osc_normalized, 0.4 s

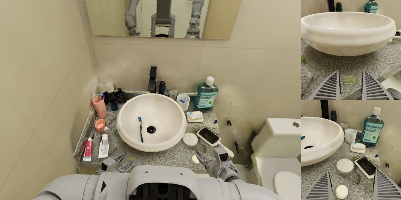R 348 -229 154, 84 12 -53, 23 -96 15, 100. L 327 150 58, 77 -44 -46, -50 -87 0, 52. Camera -140 16 981, 69 3 -72, 5 -100 0

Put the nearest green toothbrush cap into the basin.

[-0.037, 0.081, -0.408, 0.127, 0.277, 0.061, -0.10, 0.119, -0.069, -0.162, -0.001, 0.000, 0.003, 0.12]
